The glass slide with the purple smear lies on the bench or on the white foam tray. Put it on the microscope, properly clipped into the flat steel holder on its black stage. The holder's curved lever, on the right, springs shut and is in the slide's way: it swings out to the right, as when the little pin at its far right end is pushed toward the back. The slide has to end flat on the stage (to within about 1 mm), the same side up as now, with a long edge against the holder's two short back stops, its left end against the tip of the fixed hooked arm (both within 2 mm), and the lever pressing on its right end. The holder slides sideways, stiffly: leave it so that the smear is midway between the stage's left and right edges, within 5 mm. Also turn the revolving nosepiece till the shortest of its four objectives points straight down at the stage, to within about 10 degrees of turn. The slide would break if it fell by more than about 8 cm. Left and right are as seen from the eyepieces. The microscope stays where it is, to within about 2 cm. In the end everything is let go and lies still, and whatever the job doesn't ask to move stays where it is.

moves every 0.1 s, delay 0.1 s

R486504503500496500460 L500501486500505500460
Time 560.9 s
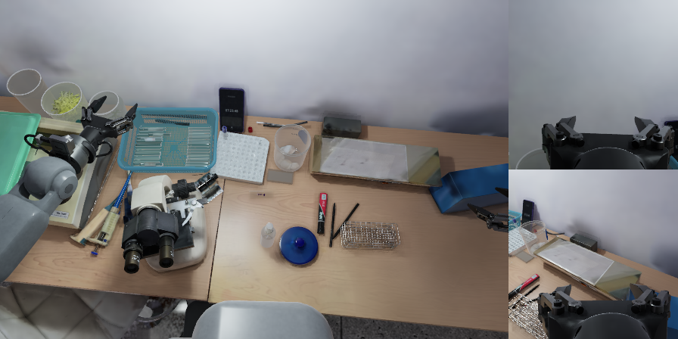C564 R636705338459559570587503549090e628681202 L414699401526523594596500473089e355675249

R472509506500492499460 L500503471500510500460
R462513508499490500465 L498504465500510500460
R475509505499494500484e501490505 L500501479500506500460
R476508505500493500494e500488506 L501499479500507499460
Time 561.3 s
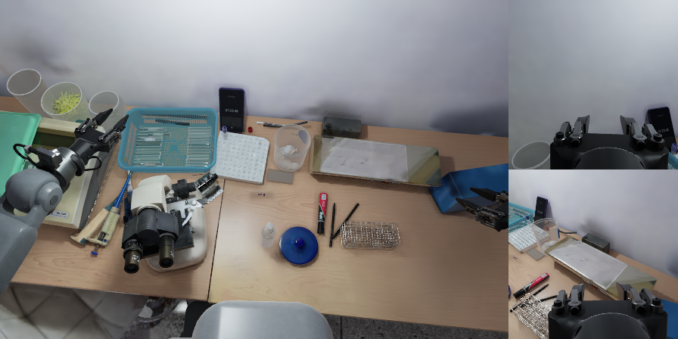C564 R627708340453559566582502557048e629681204 L414701390537524590592501462042e353685241

R472511505499492499500 L502501470500510500465
R464514507498490499500 L498501466501510499480
R475508505499493499500 L500497479501506500495
R475507506500493500500 L500498480500506500500
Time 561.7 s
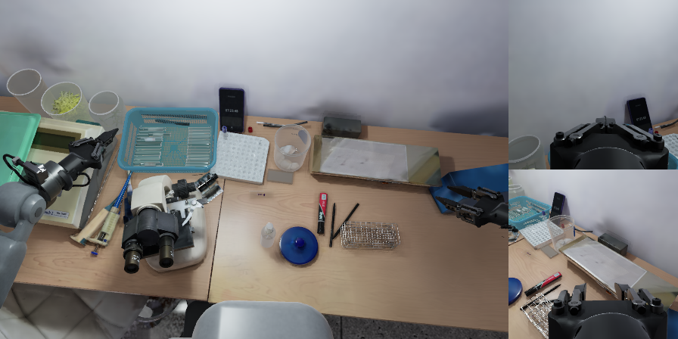C564 R616712342447560560576502565045e629679208 L414702379548525584587500450000e353698232

R470509507500492500500e503497512 L503499470501510500500
R462512508500490500500e504499516 L499502467501511499500
R476510504499494499500 L499499480500507500500
R476509505499494499500 L499501482500506500500
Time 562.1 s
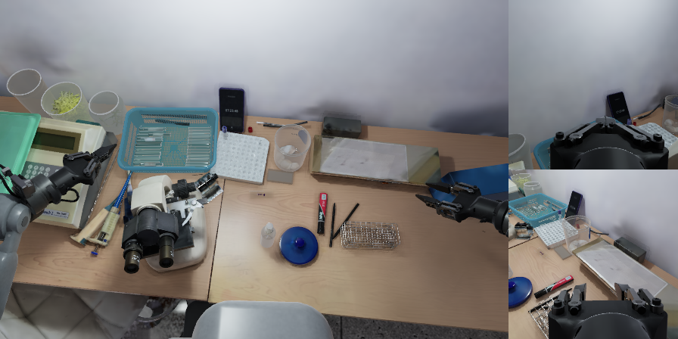C564 R605715345441560554569502572045e631679213 L415703368559524577579500439000e355707227

R471509507500492499500 L502504473500509500500
R462511508500489500500 L500506469500510500500
R475507505500493500500 L499502482500506500500e502500490
R475507505500493500500 L500503483500506500500e500496491
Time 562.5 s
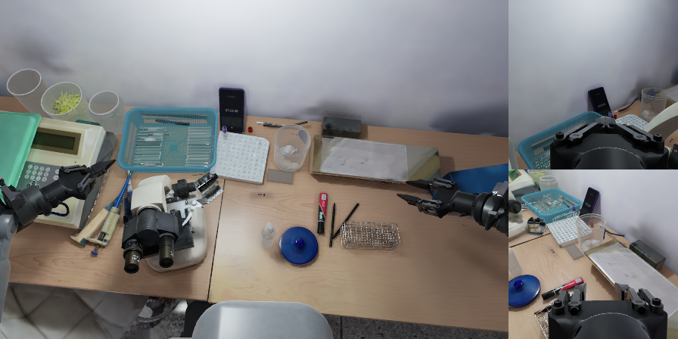C564 R594719347437561548561501579045e632682219 L416704357568525569571501429000e356712223

R470509506500492500500 L504507475500510500500
R461511508499490500500 L503508472500511500500
R474507505499493500500 L500505484500506500500
R474506505500493500500 L502504485500506500500
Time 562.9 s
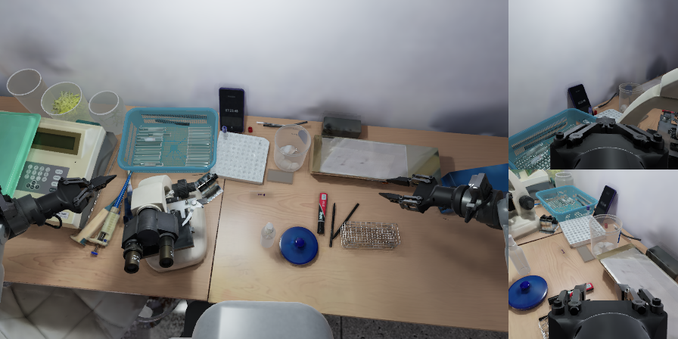C564 R583722350433562541553502585045e634687226 L417707348577525559561501421000e357712220

R470509506500492500500 L506507477500510500500
R462511507500490500500 L505509475500511500500
R474507505500493500500 L502506485500506500500
R474506505500492501500 L503507485500507500500e499494497
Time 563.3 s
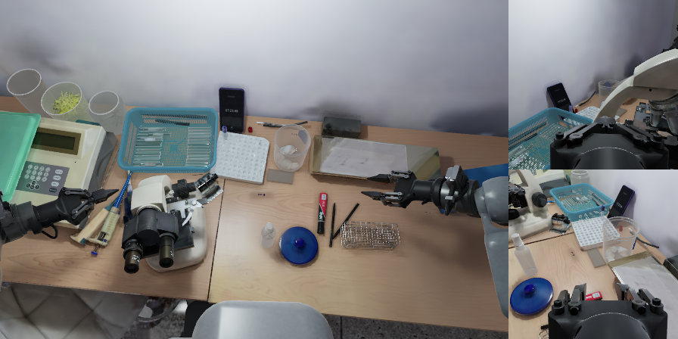C564 R573726352430563533544501590045e634692235 L419709339584525548550501413000e357713218

R470508507500491500500 L507509477500511501500e499493497
R463510508500490500500 L507511475499511501500
R463511508500489500500 L508510474499511500500
R464513507500489500500 L509511473499512500500
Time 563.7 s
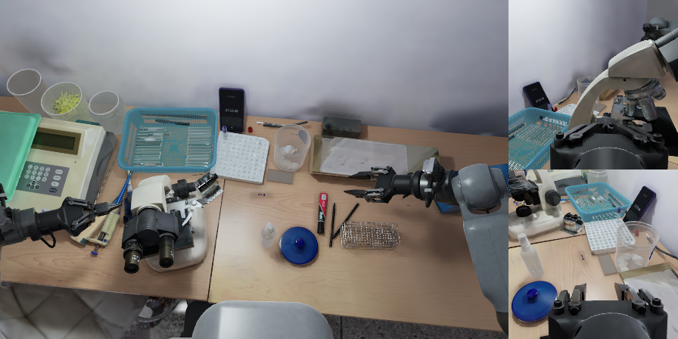C564 R561730355427563524532501595045e633698245 L422712329590525535536501407000e357711217

R466513507500490500500 L508512475499512500500
R467514506500492500500 L504507487500506500500
R467516506500493501500 L500503498
R469517505500494500500 Le498491499
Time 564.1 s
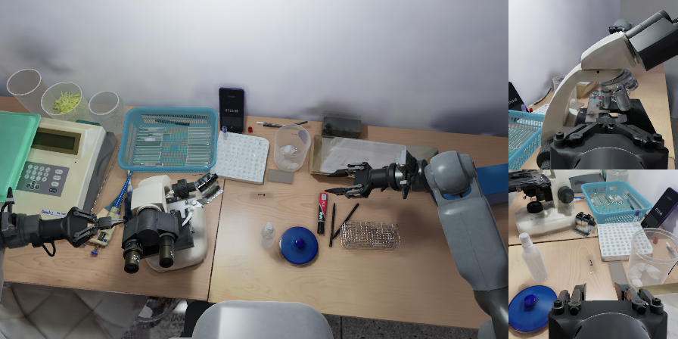C564 R549735357424564515521501598045e629704257 L425716321594525524524501403000e357711217

R471520505499495500500 Le498490499
R470522505499495500500e491503521
R472521505500495500500e492501519
R473521504500494500500
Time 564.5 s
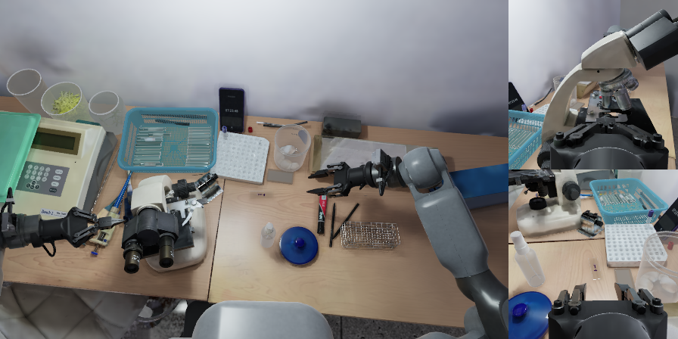C564 R537743360424564510514501599045e626708265 L425716322594525524525501403000e356709217

R475520504500494500500
R476520503499495500500
R485513502
R488511502500498500500e496497509 Le498492500
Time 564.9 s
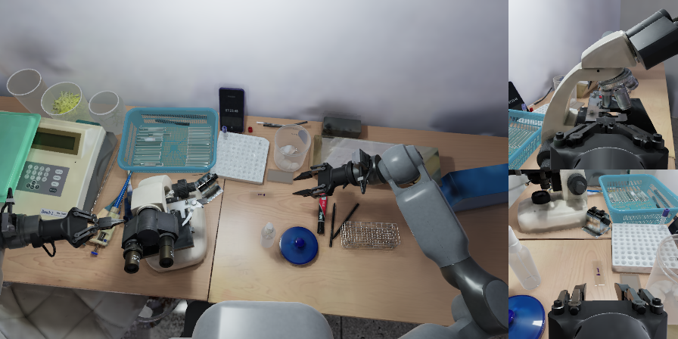C564 R528750361423564504507502600045e622710272 L425716322594525524525501403000e356709217

R489511502500498499500e496495509 Le498492500
R489510501499497499500
R490507502
R492507501
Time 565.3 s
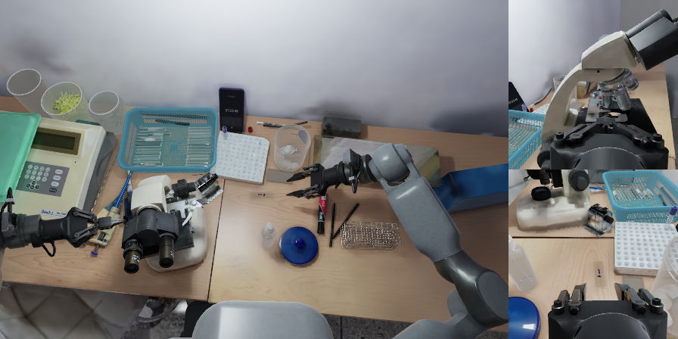C564 R524754362423564502504502600045e621710275 L425716322594525524525501403000e356707217

R493506501500499500500
R494507501500498500500
R494506501
R494506500e498495505
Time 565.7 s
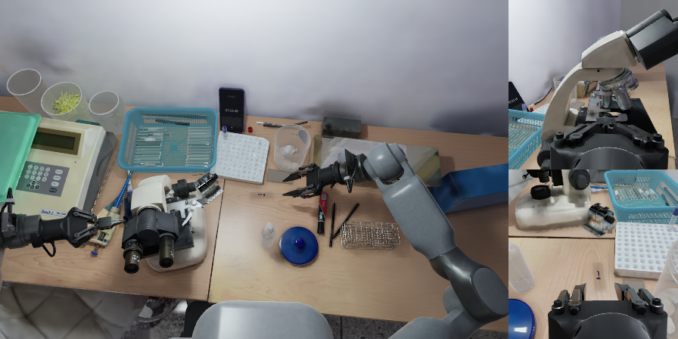C564 R522756363423564501502502600045e619710277 L425716322594525524525501403000e356707217

R496505500500499500500e499494504 Le499493500
R499503500 Le499493500
hold
hold
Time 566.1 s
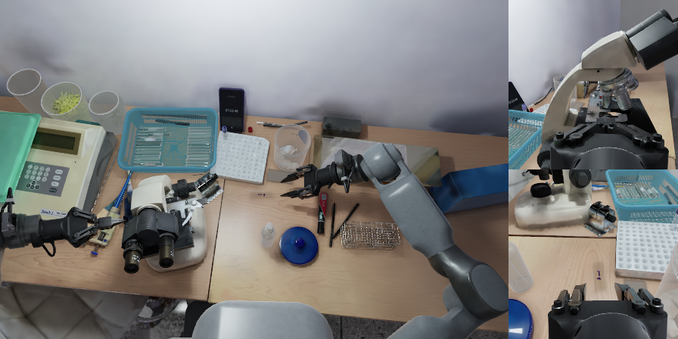C564 R520758363423564500501502600045e619709278 L425716322594525524525501403000e356705216

hold
hold
R490507500500499500492 L507499500
R481514501500498500492 L514496501
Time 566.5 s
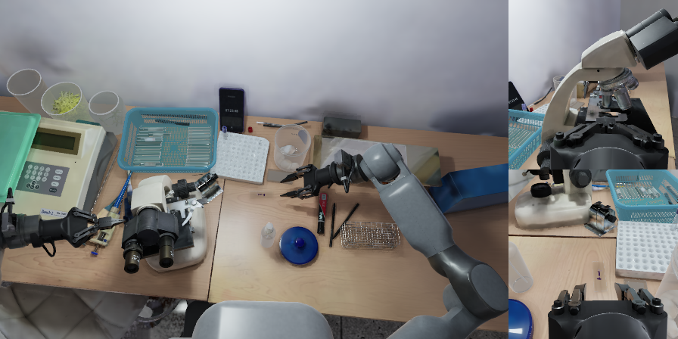C564 R520758363423564500501501600044e618710279 L425716322594525524525501403000e356705216

R476519499500497500494 L519495499
R477518499 L517496499
R485512499 L511497499
R488511499499499499500 L510497500
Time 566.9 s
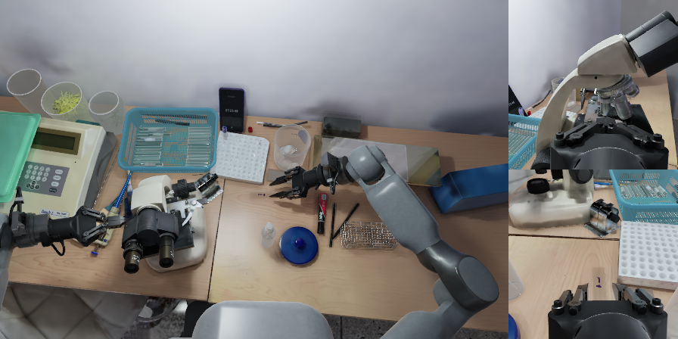C564 R512764363423564498499501600038e615712282 L431715322594525524525501403000e356705217

R490511500 L511497501
R491509500 L510497500
R496507500 L509499500
R498507500 L509499501
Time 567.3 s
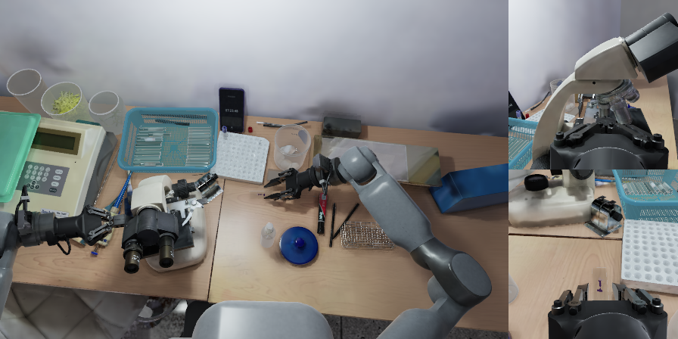C564 R508767363424564497498502600038e613714284 L434714322594525524525501403000e355704218

R499506500 L507500500
R499505499 L506500500
R500504500 L507500501
R500504500 L506499500
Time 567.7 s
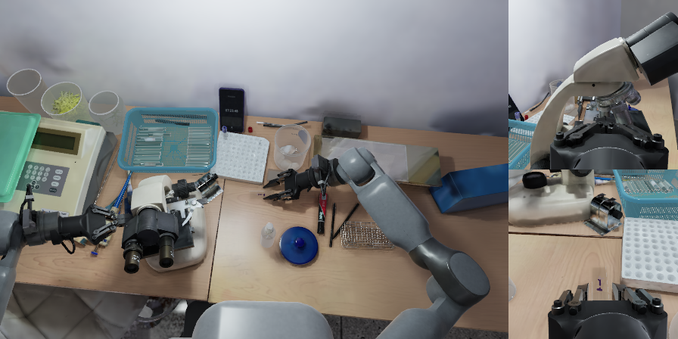C564 R507769363424564497498502600038e613714284 L436714323594525524525501403000e355704218

R500504500 L506500500
R500505500e500496501 L507500501e498493503
R501504499e501496501 L506500500e498493503
R502502500500500500477 L503500499
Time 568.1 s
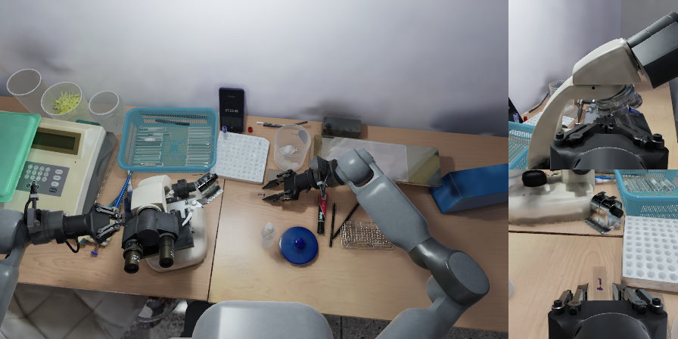C564 R507770363424564497498502600038e613714285 L438714323594525524525501403000e355703219

R502500501500500500477
R501500500500500500484
R500500499500500500491
R500501499500500500491
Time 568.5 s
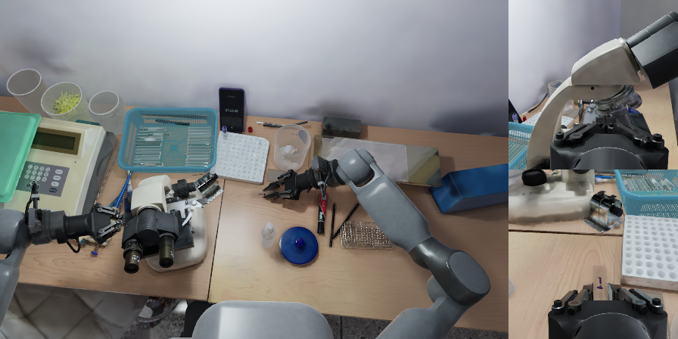C564 R507770363423564497498502600024e613714285 L439714323594525524525501403000e355702219

R500501500500500500491
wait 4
R500494500 L500499496
R500487500 L500499493
R499478499 L499498491
R498473500 L499498491
R496467498501498501490 L500497492
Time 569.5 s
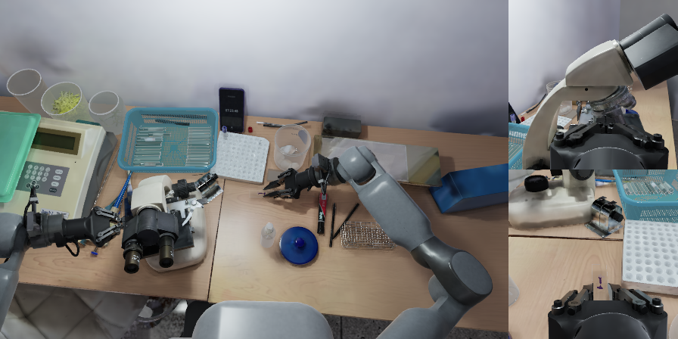C564 R507765363424565497498502600024e613712285 L439713321594525524525501403000e355703217

R495462496501496501490 L501497491
R495465496501496501490 L502497492
R494465496501497502490 L503496492
R493463495500497502490 L503496492
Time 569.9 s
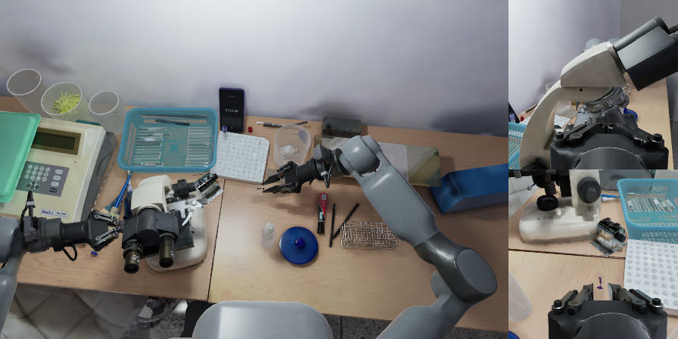C564 R506753361423564494494502600024e613708286 L438712319593526525525500403000e356705214

R493463496501497501490e500480506 L503496492
R492463495501496501490e499478506 L504496492
R493464493501496500490 L505496492
R493470495 L505496493
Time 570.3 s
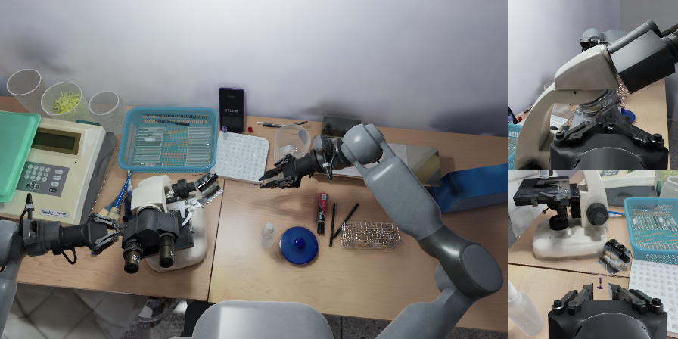C564 R503739358423562490489503599024e613702288 L439711317593526525525500403000e357706213

R489471491501497501490 L507496493
R486470486500495502490 L508496493
R489478490500496502490e499481503 L506497494
R486482488e501480501 L507497495e499496500
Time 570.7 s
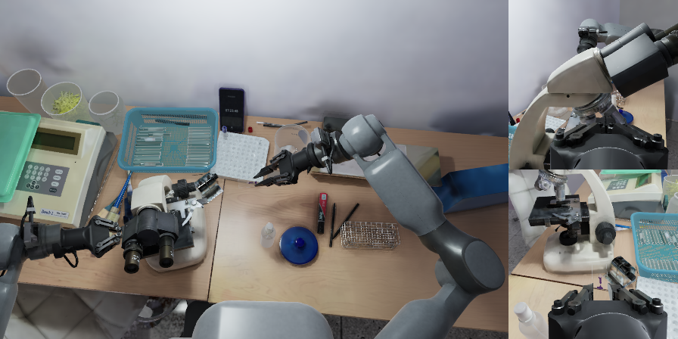C564 R499728355422561486485503599024e612698290 L441711315593526525525501403000e357707211

R483483483501498499490 L508497495e499496499
R486485485 L507498496
R483490484 L507498496
R478491479500498501490e500488500 L506499497
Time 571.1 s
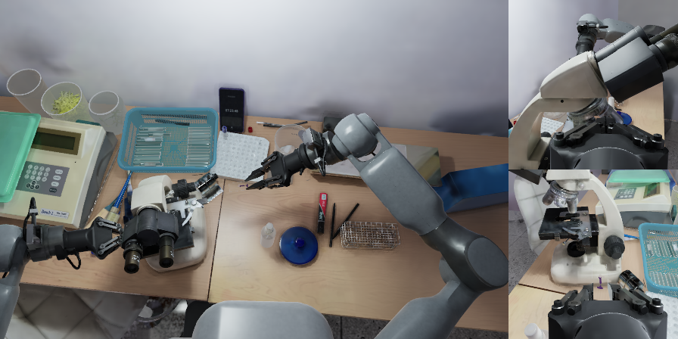C564 R494723350422561485483502598024e612693291 L443710314594525524525501403000e357706211

R481491479500497501490e500486500 L505499497
R482496481501498500490 L505499498
R477496477501498500490 L506499498
R481496478 L505500499
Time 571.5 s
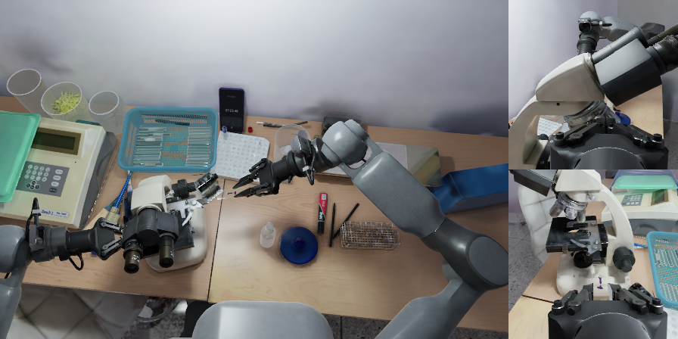C564 R485721342422560484481502598024e612690291 L445709313594525524525501403000e357706210

R480495479500497501490e497490503 L494500497
R476495477e496487504 L484500495
R481498480500497500490 L484500498
R481497478500497500490 L484500499
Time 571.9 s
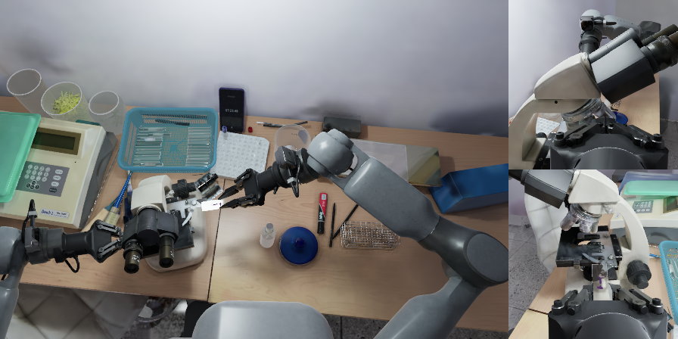C564 R477720334421559482478502598024e611687292 L442709311594525523524501403000e358706209

R477496476500498500490 L481501497
R480496478501497500490e495486504 L483501499
R491498489e498482501 L483504505
R499500498 L481506508
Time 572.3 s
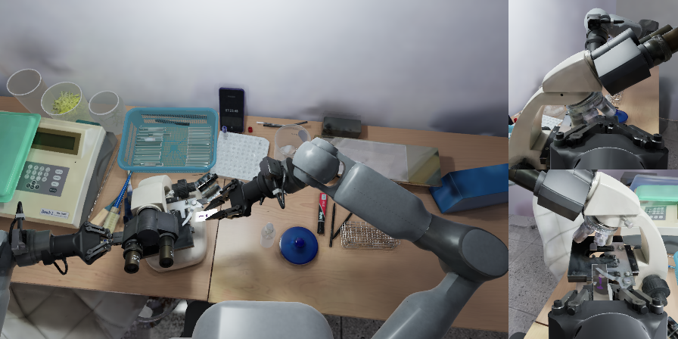C564 R470719327422559479476502597024e609685294 L436709311594525524524501403000e358707208

L480510512e495489508
L483510513e495488509
Re501486497 L486508512
Re500483497 L492505507
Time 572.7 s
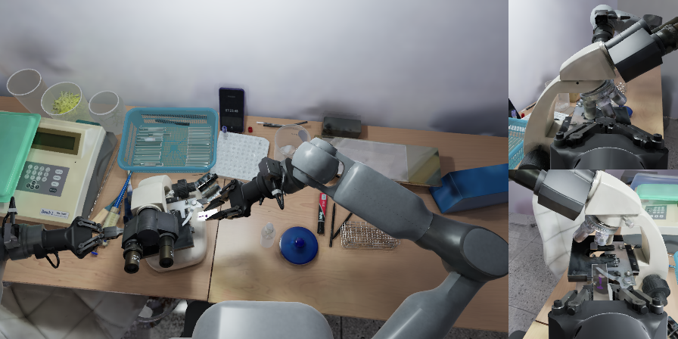C564 R469718327422559479476502597024e608682294 L430712315594525524524501403000e357704210

L494505505
L493505505
L493505505
Re500486497 L494505505
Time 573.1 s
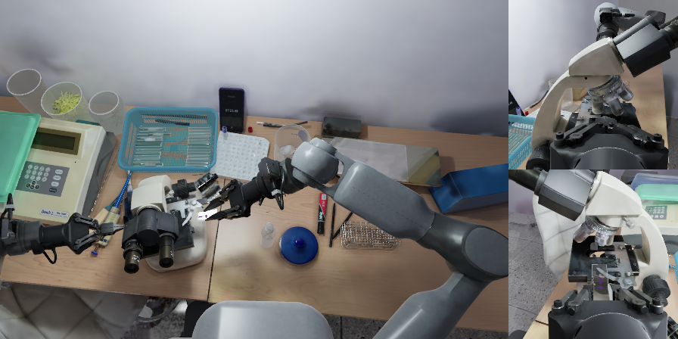C564 R469718327422559480476501597024e608679293 L427714317594525524524501403000e356703212

Re500484497 L494505504
L494505504
L494504505
L496503503e498493504
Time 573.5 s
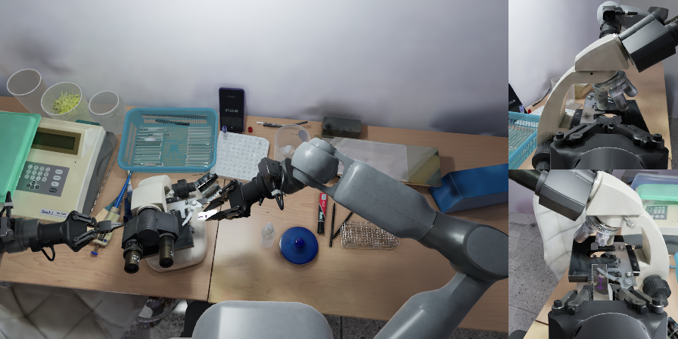C564 R469718326422559479475501597024e608676293 L425715319594525524524501403000e356702214

L498502501e499494502
hold
hold
hold
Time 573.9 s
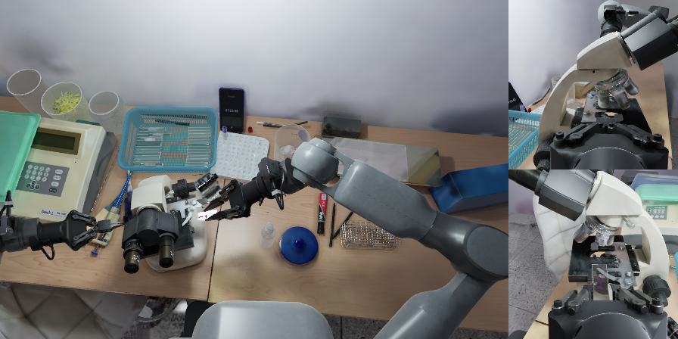C564 R469718326422559479476501597024e608675293 L425716320594525524524501403000e356700214

hold
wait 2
R490502497
R480504494
R475506490
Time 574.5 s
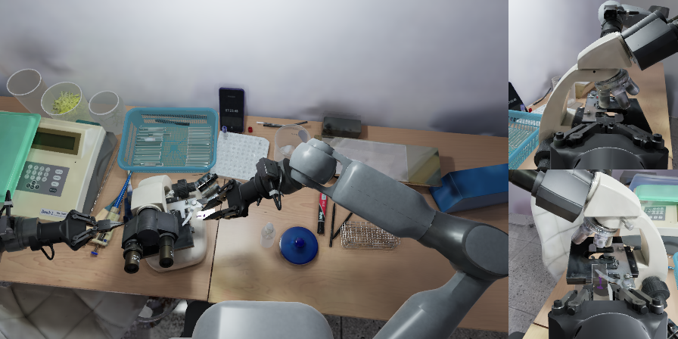C564 R467719326422559480476501597024e607675294 L424716320594525524525501403000e356700214

R474506491
R476505491e485489511
R478504491e485486509
R480505493
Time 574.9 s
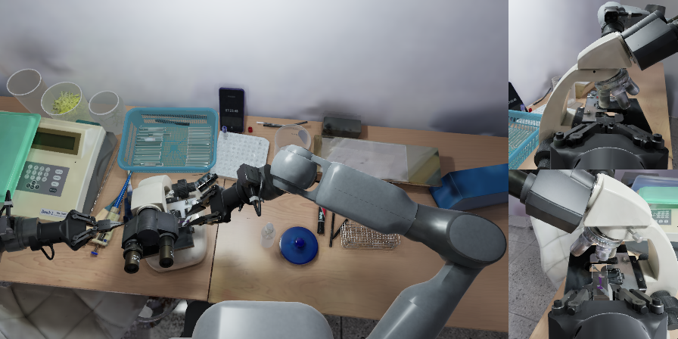C564 R457721324422559480476502597024e601674299 L424716320594525524525501403000e356700214

R481503494
R488502495
R489501497e492490503
R489501498e491487502
